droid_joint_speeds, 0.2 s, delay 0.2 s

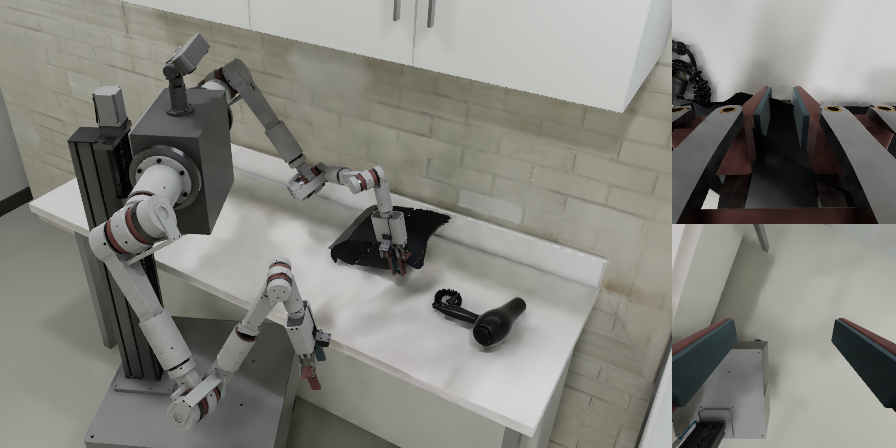R joints 123 -68 -83 -118 30 137 9, 387 -405 119, 24 2 -97, -1 -100 -2, 78. L joints -125 -99 144 -88 -14 107 56, 557 75 61, 22 -2 -98, -89 41 -21, 19. Camera 539 -1497 1290, -9 82 -56, 99 10 0

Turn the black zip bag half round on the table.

[0.00, 0.00, 0.00, 0.00, 0.00, 0.00, 0.00, 0.00, -0.08, -0.08, -0.05, 0.28, -0.08, -0.01, 0.04, 1.00]
